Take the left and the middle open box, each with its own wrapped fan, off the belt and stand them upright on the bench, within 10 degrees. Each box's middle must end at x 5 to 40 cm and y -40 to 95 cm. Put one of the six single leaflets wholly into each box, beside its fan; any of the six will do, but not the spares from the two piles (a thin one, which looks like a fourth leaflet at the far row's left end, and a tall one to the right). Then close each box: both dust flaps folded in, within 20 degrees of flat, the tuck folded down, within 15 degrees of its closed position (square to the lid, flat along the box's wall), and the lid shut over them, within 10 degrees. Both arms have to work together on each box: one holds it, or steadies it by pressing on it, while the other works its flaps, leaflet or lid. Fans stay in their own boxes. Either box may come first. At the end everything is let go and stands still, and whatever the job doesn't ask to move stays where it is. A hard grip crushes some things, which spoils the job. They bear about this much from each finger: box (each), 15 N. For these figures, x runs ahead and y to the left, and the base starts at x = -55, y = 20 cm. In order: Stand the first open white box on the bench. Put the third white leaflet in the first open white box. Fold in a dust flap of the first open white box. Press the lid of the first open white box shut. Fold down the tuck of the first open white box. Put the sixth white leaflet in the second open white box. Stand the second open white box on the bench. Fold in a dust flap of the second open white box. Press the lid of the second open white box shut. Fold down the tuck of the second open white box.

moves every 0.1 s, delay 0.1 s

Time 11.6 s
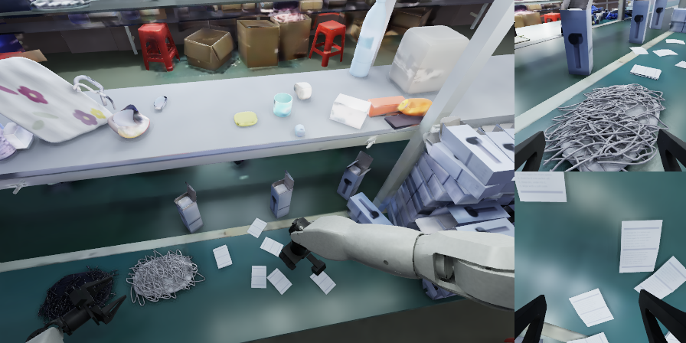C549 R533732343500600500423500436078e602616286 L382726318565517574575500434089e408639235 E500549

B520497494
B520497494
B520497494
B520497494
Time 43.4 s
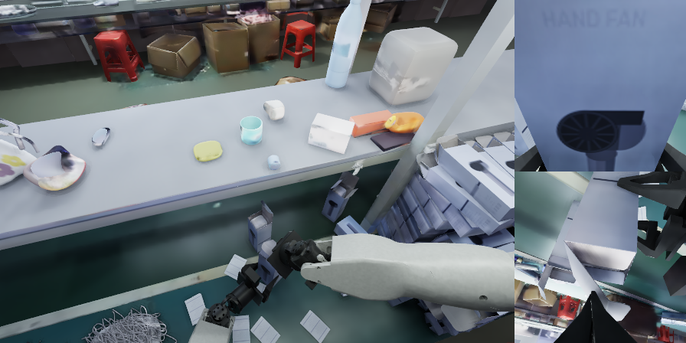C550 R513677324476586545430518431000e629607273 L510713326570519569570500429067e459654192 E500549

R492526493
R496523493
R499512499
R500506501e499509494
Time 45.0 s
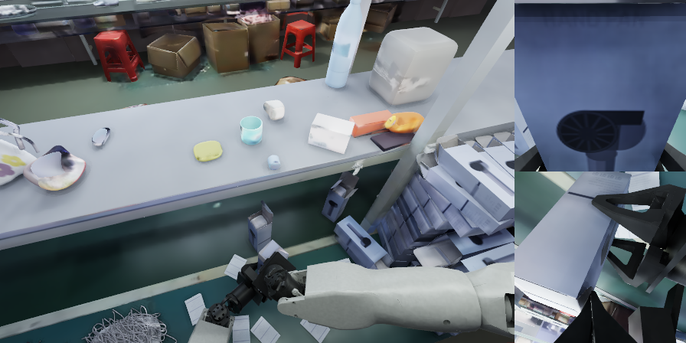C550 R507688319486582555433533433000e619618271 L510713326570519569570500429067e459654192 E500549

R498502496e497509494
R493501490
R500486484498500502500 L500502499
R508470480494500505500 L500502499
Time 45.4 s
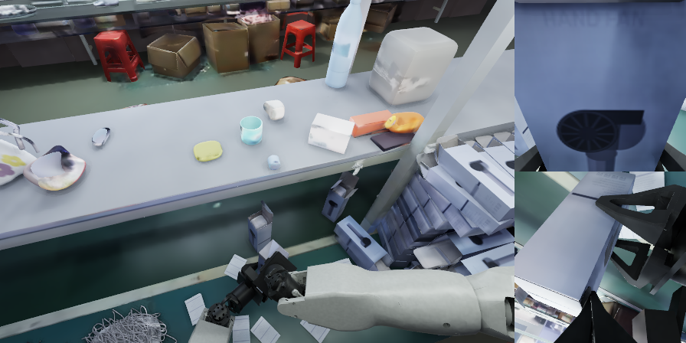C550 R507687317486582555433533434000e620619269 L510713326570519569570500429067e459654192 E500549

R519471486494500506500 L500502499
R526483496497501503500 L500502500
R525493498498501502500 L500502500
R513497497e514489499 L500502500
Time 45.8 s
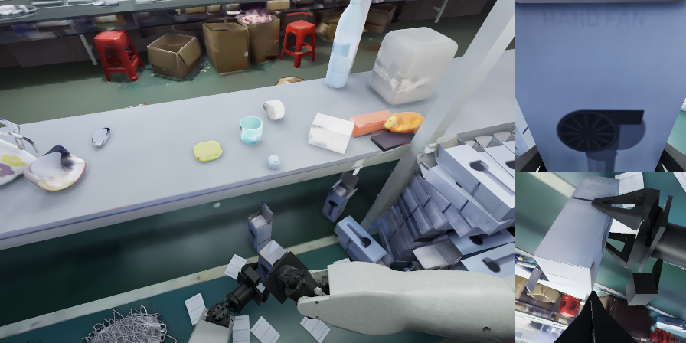C550 R513677313481584550431524432000e629614266 L510713326570519569570500429067e459654192 E500549

R508497496498499502500e510491501 L500502500
R508495498 L500502500
R510493501499501501500 L500502500
R510497500 L500502500
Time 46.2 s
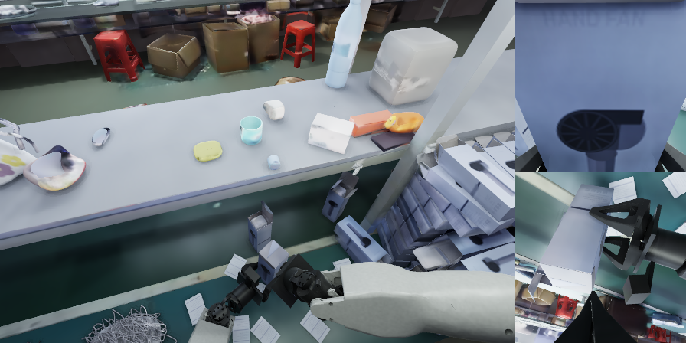C550 R516676310478586547431520431000e634611265 L510713326570519569570500429067e459654192 E500549

R507498498499500501500 L500502500
R506498498 L500502500
R507498498499500501500 L500502500
R507498500499500501500 L500502499
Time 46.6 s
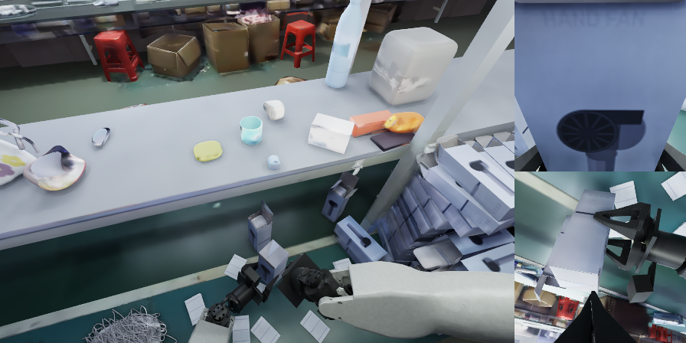C550 R519675309477586546430518431000e637609264 L510713326570519569570500429067e459654192 E500549

R504499500
R501500502
hold
hold
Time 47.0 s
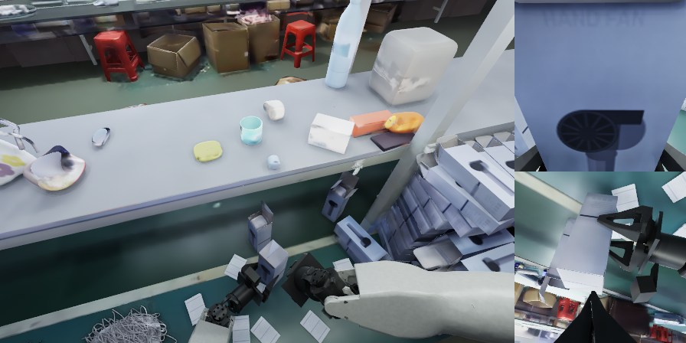C550 R521674309477586545430518431000e639607263 L510713326570519569570500429067e459654192 E500549

hold
R506504496497500499540 L503502485500502500500
R512507492493501497540 L505503471500504499500
R512507494494501497540 L504504473500504499500
R513507494495501496540 L505510467498505500500
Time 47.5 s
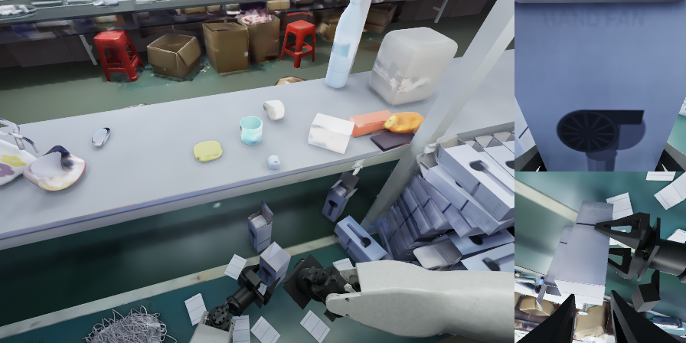C550 R523675307478589540430514430036e639607262 L512711322571517568569501427067e458653188 E500549

R516509491493500496533 L504507466499505500500
R518511490491500495518e506492502 L505503464501506500500
R513508495495501497505e504493504 L503503476500504500500
R511509497496501497500 L504505475499504500500
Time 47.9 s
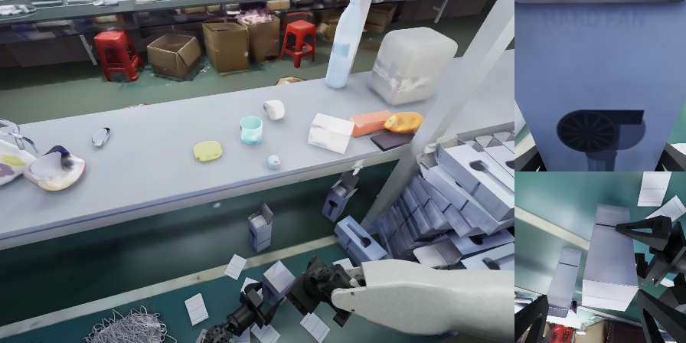C550 R528678302483594531430510429074e641605262 L514713308576517563564500423067e455651180 E500549

R514515495494501496500 L505504470500505500500
R518520491491501495500 L507503463500506500500
R512515493495500497500 L504505474499504500500
R511518494496500497500 L503508471499504500500
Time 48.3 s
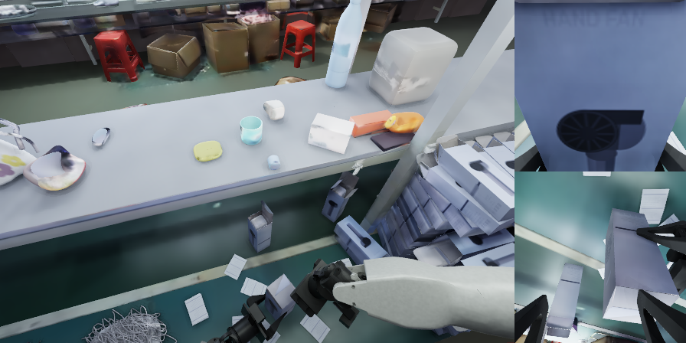C550 R533682301488596524430508429075e642604262 L516713298580517558559500419067e453649175 E500549

R512525492494500497500 L505506467500505500500
R514530490493501496500 L506503463500506500500
R510520493496501497500 L503504476499504500500
R506520493496500498500 L503506472499504500500
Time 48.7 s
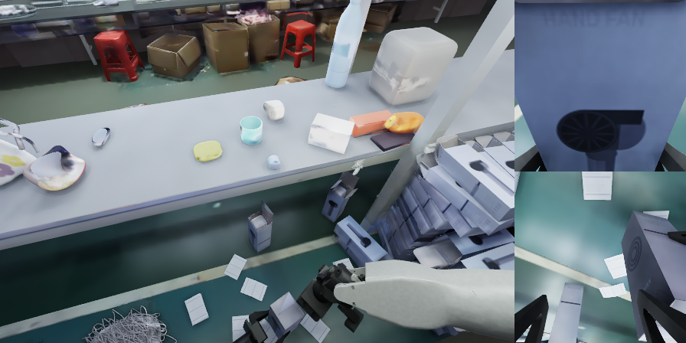C550 R538690299492598517429506430075e642604261 L518714287583516553554500416067e450647169 E500549

R506525494495500498500 L505506467500505500500
R509530495495500497500 L507504462500507500500e486493485
R507521494497500498500 L504504475499504500500e489496491
R505522493497500498500 L502512475499504500500
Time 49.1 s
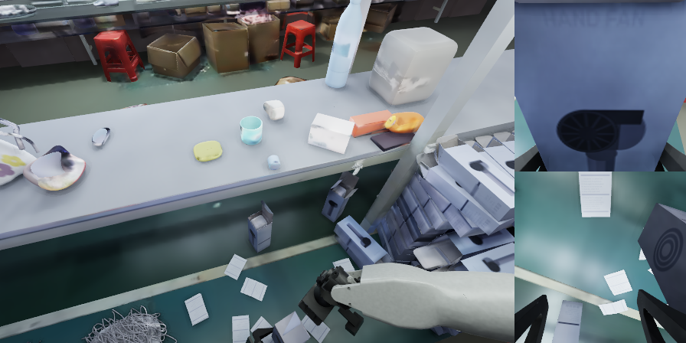C550 R541698297494599512429504430075e641606261 L521714275587516547548500412067e448644164 E500549

R506528494496500498500 L502517473500504500500
R507531496496500498500 L503519472500505500500
R508531493496500498500 L503523481499503500500
R507528494497500498500 L500526492
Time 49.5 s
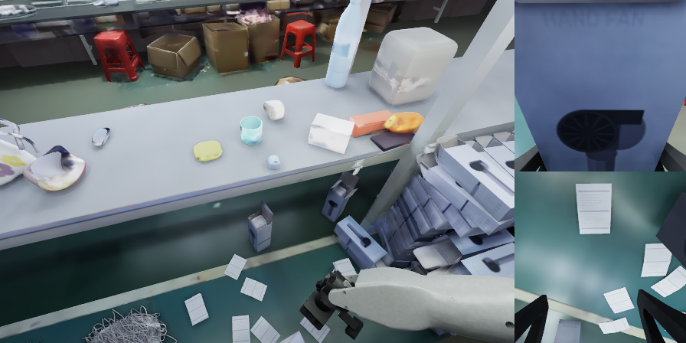C550 R543708295496600507429502430075e639609261 L522719266589515543543500410067e446643162 E500549

R506525495497500498500 L500525498
R503520496497500498500 L500518503
R502513497e496510495 L503508506
R501511497e497509494 L504504504
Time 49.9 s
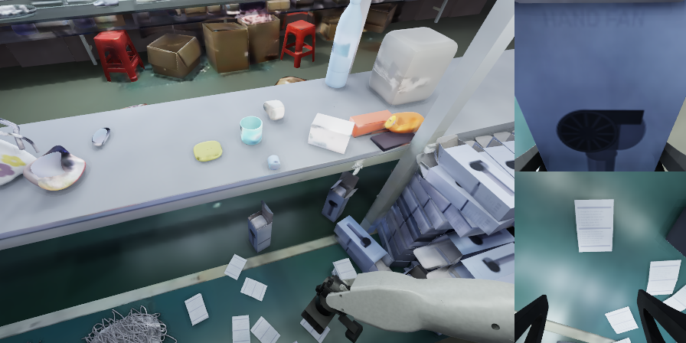C550 R545716294498600504429501430075e637611260 L520728263590517541542499409067e447644165 E500549

R502512495 L503504501
R504513494498500499500 L502505500
R503511497 L501504500
R501510498498500499500 L502503501
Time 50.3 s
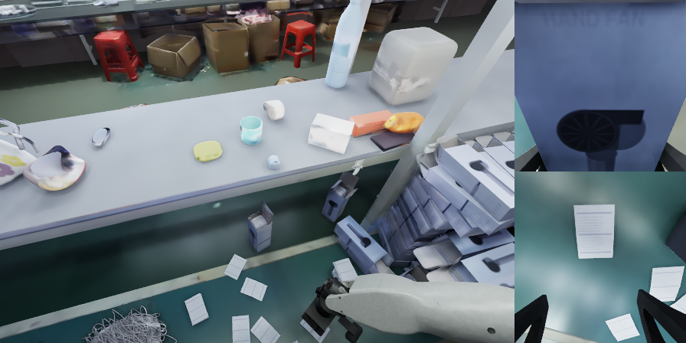C550 R546719293499600502429501430075e637613259 L521729263590517541542499409067e447645166 E500549

R501511497 L502503502
R502511497 L502504502
R502508496 L502503502
R502505497 L502502502e497503503
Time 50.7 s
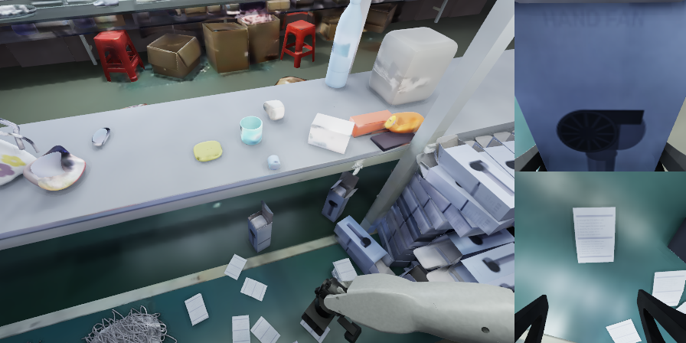C550 R546721293499600501429500430075e636614260 L521730263590517541542499409067e447645166 E500549

R500503498 L502501502e497502503
R500503499 L500502502
R500503499 L499502502
R500502499 L499502501
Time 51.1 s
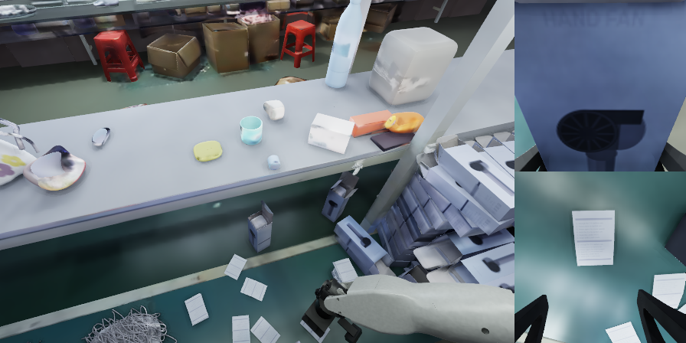C550 R546722293500600501429500430075e635614259 L522729263590516541542499409067e447645166 E500549

hold
L500502500
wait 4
R500502500
L500502500500500500521
L500502500500500500521
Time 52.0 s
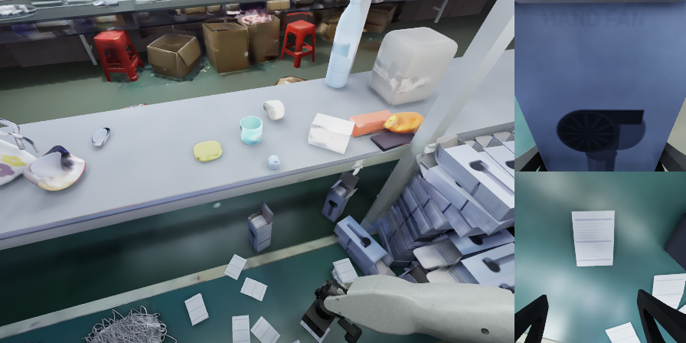C550 R546722293500600501429500430075e635614259 L522729263590516542542499409071e447645167 E500549

L500502500500501501513
L499503499
L499503498
L499504498
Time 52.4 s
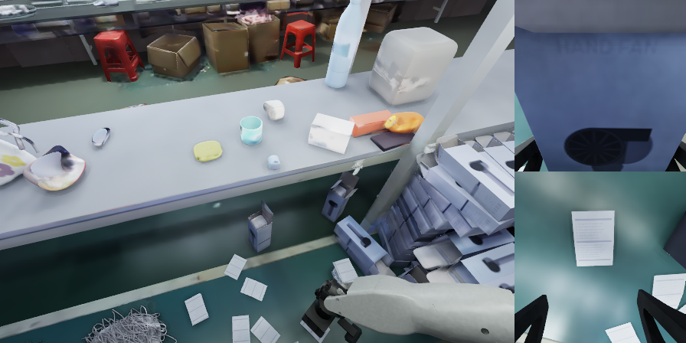C550 R546722293500600501429500430075e635614259 L522729264590515542542499409087e447645166 E500549

L500503499
L487498493
L474493487
L474494487
L472497492
L471493502500499500500
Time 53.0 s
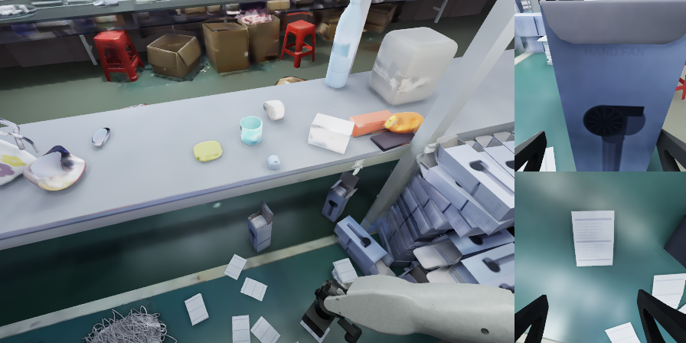C550 R546722292500600501429500430075e635614259 L514726262589516542542500409087e441643164 E500549

L473490508
L479494519
L485498528499500500500
L488497537500499500500
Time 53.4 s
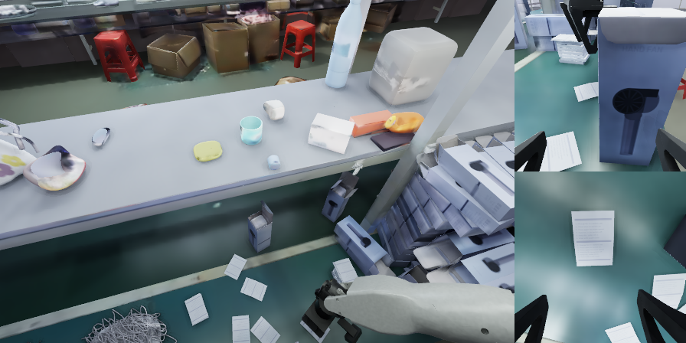C550 R546722292500600501429500430075e635614259 L504723265589516543543499410087e436642164 E500549

L491497528
L492498526
L490499530500499500500
L487500534
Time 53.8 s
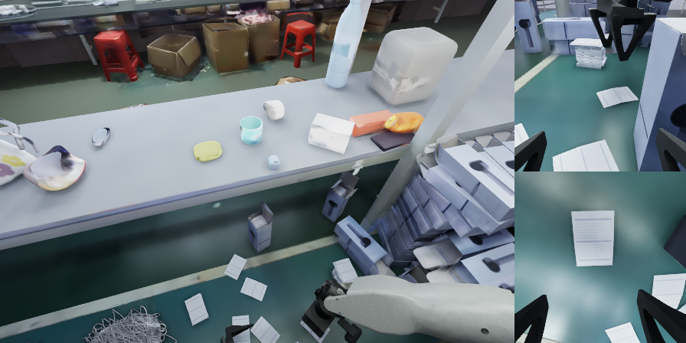C550 R546722292500600501429500430075e635614259 L501722278588516544545500411087e435645171 E500549

L491498526
L489498528501499500500
L489498530500498500500
L487499534
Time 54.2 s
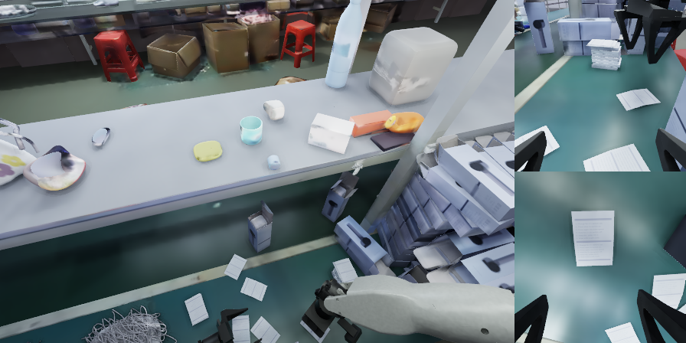C550 R546722292500600501429500430075e635614259 L497721289588516546546500411087e434647178 E500549

L491499524
L490498528
L489499530500499500500
L487499535
